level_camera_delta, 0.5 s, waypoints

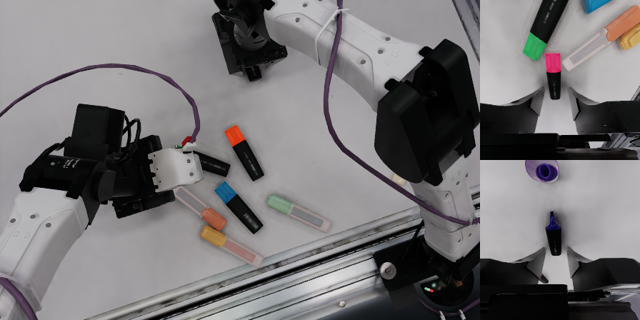R 26 714 276, -5 98 18, 96 0 29, 50. L -169 709 58, 33 94 9, 27 0 -96, 56. Camera 734, 0 99 14, 100 0 0

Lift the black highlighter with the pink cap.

R495439502512488503499 L498511503500499500494
